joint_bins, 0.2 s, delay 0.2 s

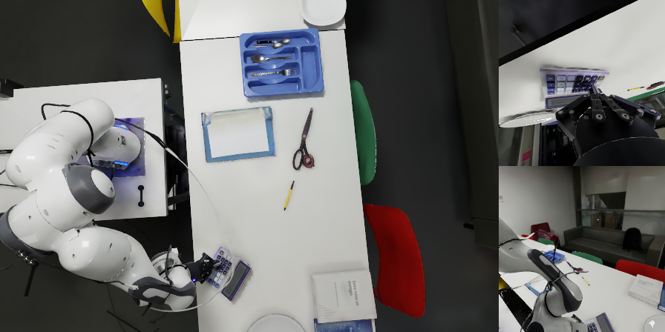R joints -62 35 0 -117 81 143 -113, 371 -501 53, 66 2 -75, 24 94 23, 0. Camera 511 -181 1136, 1 6 -100, 100 -5 1

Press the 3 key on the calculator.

129 134 130 133 131 130 127 0
